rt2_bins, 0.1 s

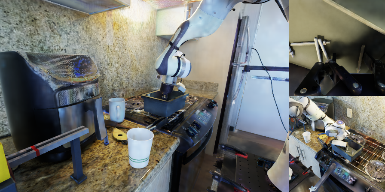R 563 -210 24, 16 6 -98, -36 93 0, 61. Camera 205 535 319, 53 -81 -25, -83 -55 3

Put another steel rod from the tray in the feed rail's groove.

0 128 128 129 128 128 128 131
